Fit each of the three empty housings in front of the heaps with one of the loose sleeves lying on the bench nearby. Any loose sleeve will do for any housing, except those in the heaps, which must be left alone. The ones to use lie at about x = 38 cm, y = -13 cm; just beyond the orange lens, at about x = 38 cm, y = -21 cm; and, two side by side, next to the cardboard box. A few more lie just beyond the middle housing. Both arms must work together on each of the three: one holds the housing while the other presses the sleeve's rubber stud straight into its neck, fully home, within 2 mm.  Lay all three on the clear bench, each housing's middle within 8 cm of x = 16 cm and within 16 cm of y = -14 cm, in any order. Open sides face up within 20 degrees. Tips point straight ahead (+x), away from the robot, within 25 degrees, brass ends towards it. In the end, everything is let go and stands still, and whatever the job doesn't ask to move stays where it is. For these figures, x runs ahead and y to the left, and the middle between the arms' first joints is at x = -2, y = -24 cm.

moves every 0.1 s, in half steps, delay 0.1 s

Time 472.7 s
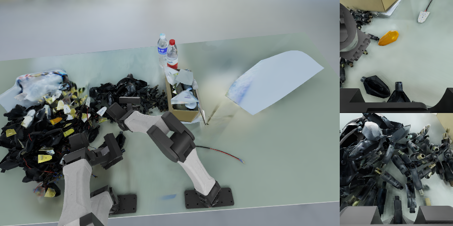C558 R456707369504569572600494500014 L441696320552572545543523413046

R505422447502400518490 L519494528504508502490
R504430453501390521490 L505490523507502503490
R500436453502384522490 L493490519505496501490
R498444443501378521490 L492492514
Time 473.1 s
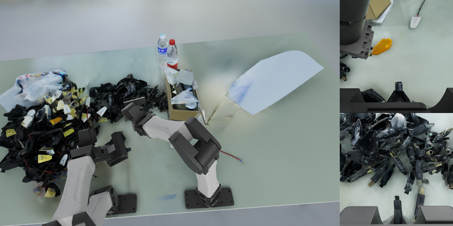C558 R461701360467572561590503544014 L444697322554572543538524411046

R499450430499376517490 L491492512
R501456422498374515490 L493492511
R511464411494372513490 L493492511
R526476397490372506490 L497496507
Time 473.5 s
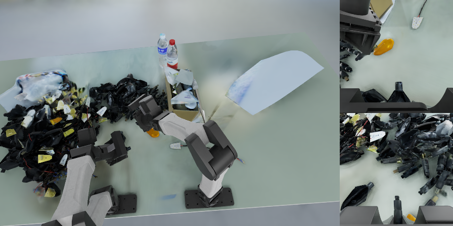C558 R461697354438570536558510581014 L444696323554572543539525411046

R530478395486374504490
R527478399486378504490
R520494403484396500490
R518508400482412497490
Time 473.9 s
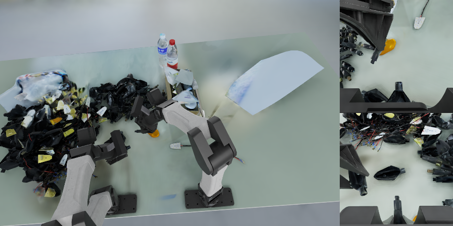C558 R464693343428569489498513599014 L443696324554572544539525412046

R508508413482442497490
R495502435487464498490
R490494452490478499490
R491490470495488499490
